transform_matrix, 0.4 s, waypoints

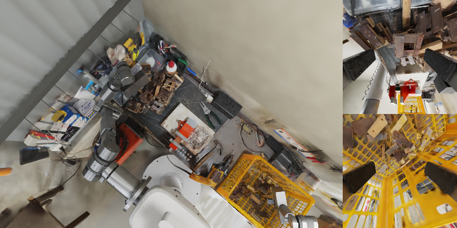R 401 -434 163, 27 0 -96, 64 75 18, 94. L 382 541 162, -6 -27 -96, 98 -19 0, 94. Camera 235 189 1533, 12 10 -99, 62 -78 0
right matrix: -0.719 0.642 0.266 0.401 0.666 0.746 -0.001 -0.434 -0.199 0.177 -0.964 0.163; gripper: 0.094
left matrix: 0.181 0.982 -0.057 0.382 0.943 -0.190 -0.273 0.541 -0.279 -0.004 -0.960 0.162; gripper: 0.094

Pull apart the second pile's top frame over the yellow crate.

right matrix: -0.841 0.460 0.285 0.397 0.520 0.833 0.190 -0.410 -0.150 0.308 -0.940 0.216; gripper: 0.041
left matrix: 0.175 0.983 -0.048 0.379 0.946 -0.181 -0.269 0.531 -0.274 0.002 -0.962 0.126; gripper: 0.043
